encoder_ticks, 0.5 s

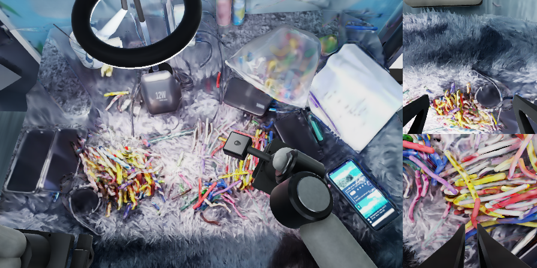R joints -17 37 -28 -111 -33 57 -78, 479 -168 53, 8 23 -97, 92 -40 -2, 12. L joints -22 79 -28 -140 -34 -47 -77, 306 174 154, 3 -2 -100, 3 100 -2, 89. Camera 310 -79 683, 38 6 -92, 5 -100 -5
1855,2472,1730,782,1668,2700,1161,12,1800,2944,1727,455,1659,1511,1169,89

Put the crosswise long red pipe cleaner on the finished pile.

1865,2452,1736,818,1665,2672,1180,13,1805,2946,1726,449,1653,1515,1172,89
